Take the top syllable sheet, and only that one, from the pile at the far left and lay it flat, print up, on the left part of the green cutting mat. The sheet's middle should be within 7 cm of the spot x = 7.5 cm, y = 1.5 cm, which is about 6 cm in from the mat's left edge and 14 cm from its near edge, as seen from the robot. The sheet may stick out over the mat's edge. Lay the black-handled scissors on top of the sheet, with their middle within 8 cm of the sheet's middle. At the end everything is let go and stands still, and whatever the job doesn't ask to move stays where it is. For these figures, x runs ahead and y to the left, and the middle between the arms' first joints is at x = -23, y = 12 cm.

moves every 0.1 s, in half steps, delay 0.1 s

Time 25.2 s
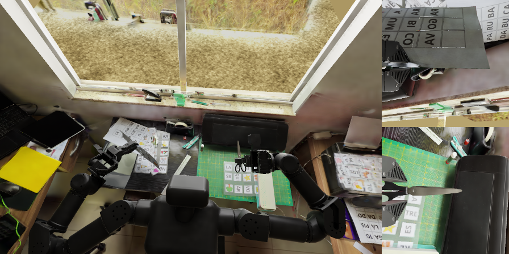C560 R572763350482591538598515512032e629716267 L426759372552555565533417544008e369729245

R512490502 L500492500
L498498502e502510500
Le502510500
hold
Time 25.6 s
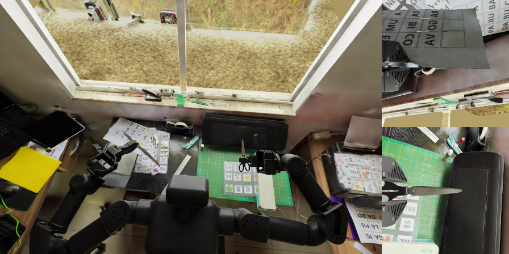C560 R573762350482590539598515511032e629717264 L426758372552555566534416543008e369730245

hold
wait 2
R516488500506500501490
R534478497512500502490
R556464496519502504490
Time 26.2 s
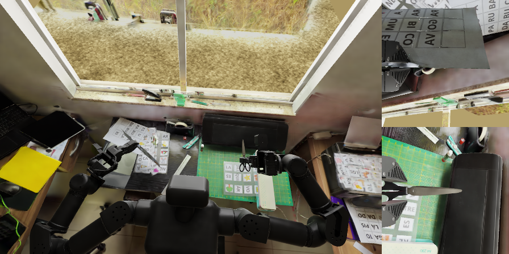C560 R576760350480589542598516513032e628718260 L426758372552555566534416543008e369731245

R564458495521504505490
R558462498519506505490
R546470500515504504490
R524484499508502503490
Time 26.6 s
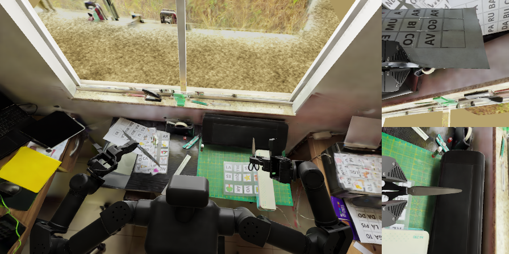C560 R586753349478582553598517513032e626722251 L426758372552555566534416542008e369731245

R510492501
hold
hold
hold
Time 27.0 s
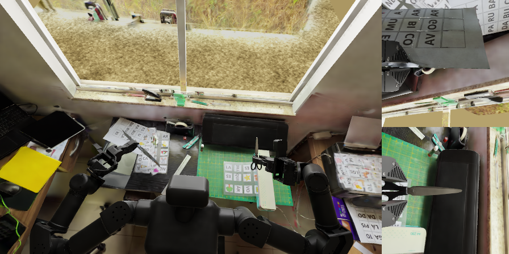C560 R588752349478581554598517513032e626724250 L426758372552555566534416542008e369731245

L529502490502510500493
L558506480502520498493
L562508477500522498493
L560508478500522500493
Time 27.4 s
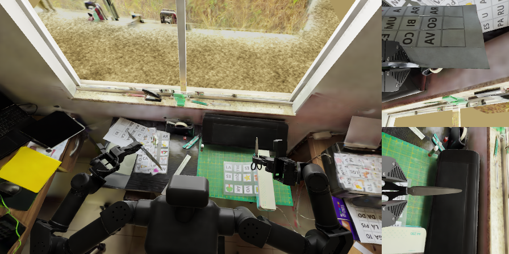C560 R588752349478581554598517513032e626724250 L434759369559554560538416538008e368731248

L565508477500524500493
L571510474500526498493
L573510474500526498493
L571510474500524500493e484478543
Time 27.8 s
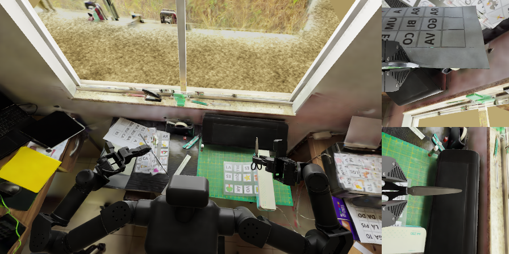C560 R588752349478581554598517513032e626724250 L448760365569553550543415531008e365729254

L573510474500524500493e484476547
L571510474500524500493
L571508476500524500493
L571510476498524500493
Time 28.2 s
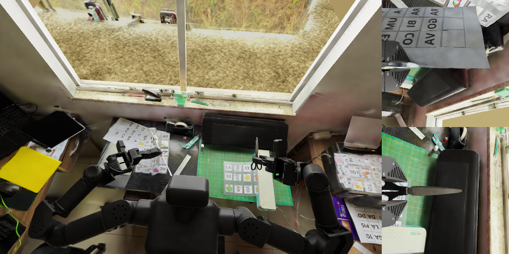C560 R588752349478581554598517513032e626724250 L462762360576553537548415522008e363727265

L572510478498522500493
L572508478500522500493
L571508476500522498493
L571508476500522498493
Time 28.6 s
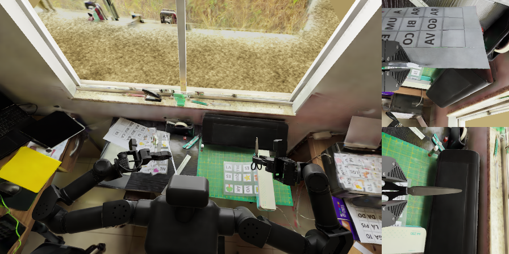C560 R588752349478581554598517513032e626724250 L477763355581553525551415514008e361725279

L572510478498520500493
L570510480498520500493
L572508480500522500493
L570508482500522500493
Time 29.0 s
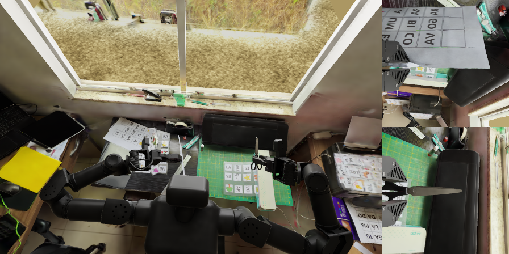C560 R588752349478581554598517513032e626724250 L491765351584553512552415506008e364724296

L571508484500522500493
L571510486498516500493
L573508488498512500493e539518577
L573506486498510500493e542526573
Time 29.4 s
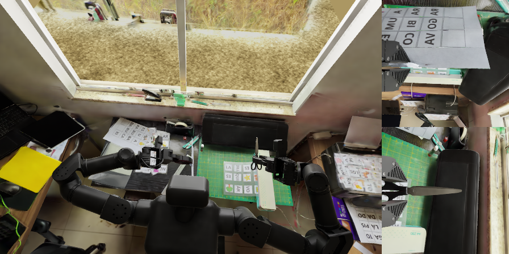C560 R588752349478581554598517513032e626724250 L505767347584554501554416500008e370723313

L575502490500506500493
L574504492500504500493
L573504490500504500493
L574504492500504500493
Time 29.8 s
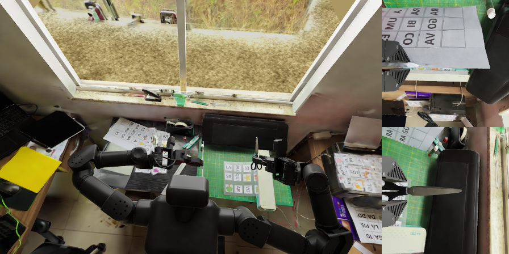C560 R588752349478581554598517513032e626724250 L520768345584554498554416498008e380727327

L574502494500504500493e564534556
L574504496500504500493e565542550
L576500496
L576500496498502500493
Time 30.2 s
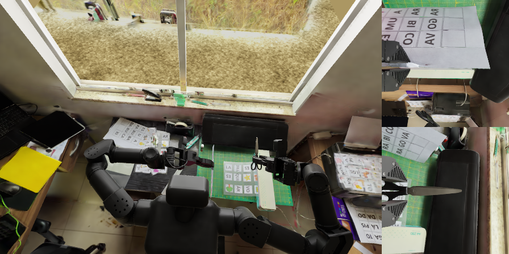C560 R588752349478581554598517513032e626724250 L535769344584554496554416496008e393732338

L574500496500504500493
L574500498e575542530
L574500498500500502493e576550524
L576498496
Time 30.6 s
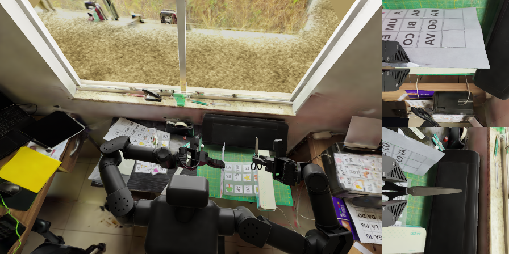C560 R588752349478581554598517513032e626724250 L550770343583556494556417495008e408737345

L576494498
L574498498
L562500498498498502493e568530507
L510522501e513540490
